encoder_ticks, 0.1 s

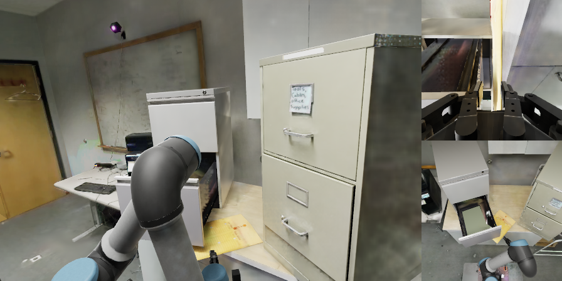R joints -251 -52 129 -85 -21 -83, 433 -137 19, 76 65 -5, -4 -3 -100, 27. Camera -190 -596 690, 80 55 -23, 55 -83 -8
-805,1458,3520,1083,1807,1102,27

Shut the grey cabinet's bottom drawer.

-818,1389,3580,1018,1789,1171,27
